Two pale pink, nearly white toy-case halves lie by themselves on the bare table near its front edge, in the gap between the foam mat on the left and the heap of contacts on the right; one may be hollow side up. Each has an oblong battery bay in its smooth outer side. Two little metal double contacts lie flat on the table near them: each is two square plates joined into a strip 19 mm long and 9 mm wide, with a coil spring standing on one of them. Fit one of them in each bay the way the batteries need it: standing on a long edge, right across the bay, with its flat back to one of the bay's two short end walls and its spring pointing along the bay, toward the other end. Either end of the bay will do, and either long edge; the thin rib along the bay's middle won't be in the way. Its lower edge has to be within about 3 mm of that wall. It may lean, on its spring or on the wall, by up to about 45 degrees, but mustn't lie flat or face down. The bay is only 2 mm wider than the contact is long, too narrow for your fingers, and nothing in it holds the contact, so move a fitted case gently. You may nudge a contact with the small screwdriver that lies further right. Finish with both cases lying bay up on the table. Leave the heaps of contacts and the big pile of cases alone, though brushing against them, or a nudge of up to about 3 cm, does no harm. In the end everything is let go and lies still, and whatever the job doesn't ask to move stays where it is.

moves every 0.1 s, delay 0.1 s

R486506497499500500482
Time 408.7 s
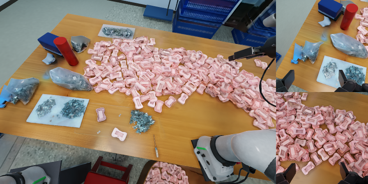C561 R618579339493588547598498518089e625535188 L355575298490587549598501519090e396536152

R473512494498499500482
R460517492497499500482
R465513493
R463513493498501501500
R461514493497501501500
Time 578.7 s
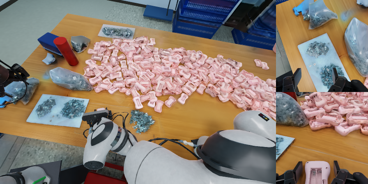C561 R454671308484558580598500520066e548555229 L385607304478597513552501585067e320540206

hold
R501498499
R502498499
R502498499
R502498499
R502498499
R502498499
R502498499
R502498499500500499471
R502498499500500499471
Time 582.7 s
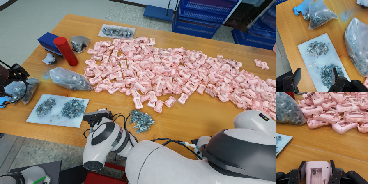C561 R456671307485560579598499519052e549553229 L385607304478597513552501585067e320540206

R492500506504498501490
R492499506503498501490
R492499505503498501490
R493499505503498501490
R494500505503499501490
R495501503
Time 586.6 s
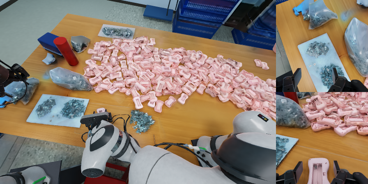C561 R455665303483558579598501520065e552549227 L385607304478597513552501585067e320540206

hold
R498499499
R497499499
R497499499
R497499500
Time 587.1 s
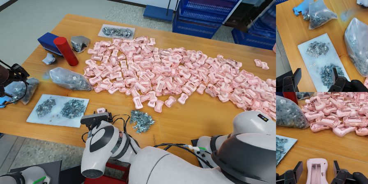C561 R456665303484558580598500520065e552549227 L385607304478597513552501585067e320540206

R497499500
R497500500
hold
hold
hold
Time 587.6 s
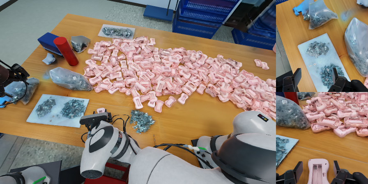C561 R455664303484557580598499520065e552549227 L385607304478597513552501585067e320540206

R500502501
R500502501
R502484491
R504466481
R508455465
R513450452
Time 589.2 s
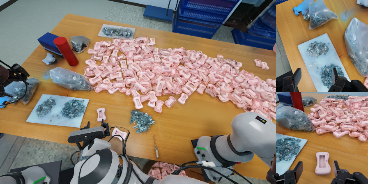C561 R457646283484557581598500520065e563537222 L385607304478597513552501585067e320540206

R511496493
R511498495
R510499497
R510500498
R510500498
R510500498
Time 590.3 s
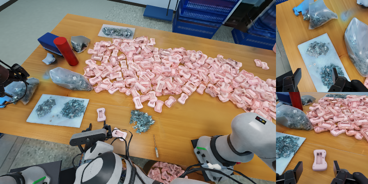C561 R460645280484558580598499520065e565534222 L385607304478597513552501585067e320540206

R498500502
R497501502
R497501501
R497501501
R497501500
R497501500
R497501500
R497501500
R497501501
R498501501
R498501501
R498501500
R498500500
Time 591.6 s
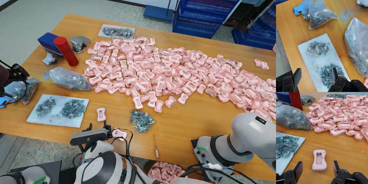C561 R460645281484558580598499520065e565534222 L385607304478597513552501585067e320540206

R498499500
R498499500
R498499500
R498499500
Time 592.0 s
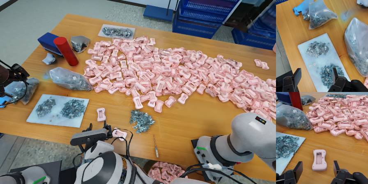C561 R460645281484558580598499520065e565534222 L385607304478597513552501585067e320540206

done
